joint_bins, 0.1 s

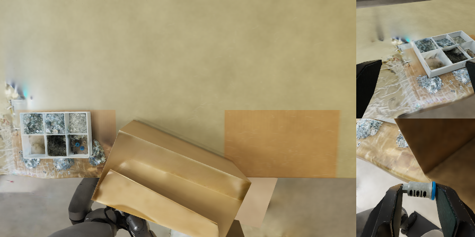R joints 25 -63 -36 -52 96 48 2, 185 -132 49, 56 60 -57, 52 -79 -32, 29. L joints 46 64 118 -22 -89 72 -40, 164 278 227, 89 -36 -28, -36 -93 2, 82. Camera 523 -384 950, -11 4 -99, 0 -100 -4

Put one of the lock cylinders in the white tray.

110 131 158 124 125 125 122 0 128 128 128 128 128 128 128 255
